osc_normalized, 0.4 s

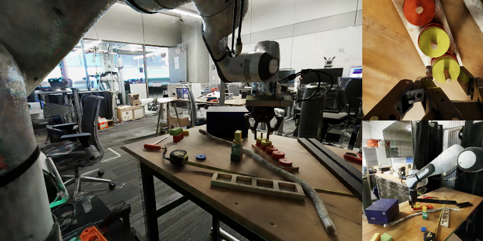R 740 33 45, 5 1 -100, -45 89 -1, 36. Camera 46 -297 280, 64 74 -22, 75 -66 -3

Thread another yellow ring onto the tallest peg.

[0.002, 0.002, -0.001, 0.000, 0.000, 0.000, 1.00]
